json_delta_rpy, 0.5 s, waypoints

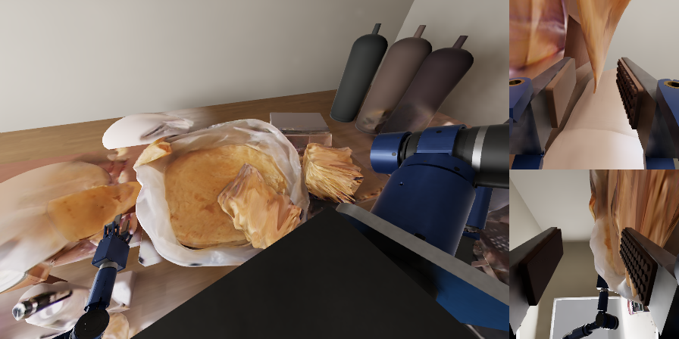R 137 -343 124, 90 43 -1, -2 2 -100, 43. L 551 209 41, 97 -18 -18, 21 17 96, 32. Base. Head -32 44. Camera 9 -31 645, 60 -39 -70, -54 -84 1

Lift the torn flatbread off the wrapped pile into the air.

{"right": {"position": {"x": -0.1, "y": 0.0, "z": -0.2}, "rotation": {"roll": 0.1, "pitch": 0.0, "yaw": 0.0}, "grip": 0.60}, "left": {"position": {"x": 67.9, "y": -9.9, "z": -12.0}, "rotation": {"roll": 0.3, "pitch": 0.0, "yaw": 0.1}, "grip": 0.44}, "head": {"pan": 0.1, "tilt": -0.1}}
